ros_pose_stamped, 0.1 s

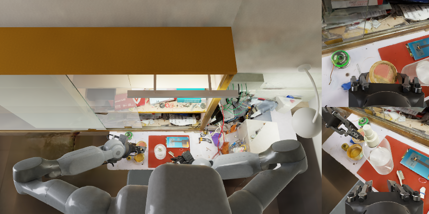R 258 -21 109, 23 46 -86, 66 -72 -21, 37. L 339 145 83, 31 -34 -89, -30 -92 25, 67. Camera 39 10 1448, 37 2 -93, 5 -100 0
right_pose: {position: {x: 0.2580, y: -0.0208, z: 0.1085}, orientation: {x: -0.909, y: -0.322, z: -0.190, w: 0.185}}
right_gripper: {position: 0.0367}
left_pose: {position: {x: 0.3394, y: 0.1453, z: 0.0831}, orientation: {x: 0.963, y: -0.128, z: 0.182, w: 0.154}}
left_gripper: {position: 0.0665}

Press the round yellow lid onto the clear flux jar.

right_pose: {position: {x: 0.2444, y: -0.0214, z: 0.1582}, orientation: {x: -0.858, y: -0.310, z: -0.270, w: 0.307}}
right_gripper: {position: 0.0469}
left_pose: {position: {x: 0.3265, y: 0.1418, z: 0.1275}, orientation: {x: 0.939, y: -0.074, z: 0.182, w: 0.282}}
left_gripper: {position: 0.0616}
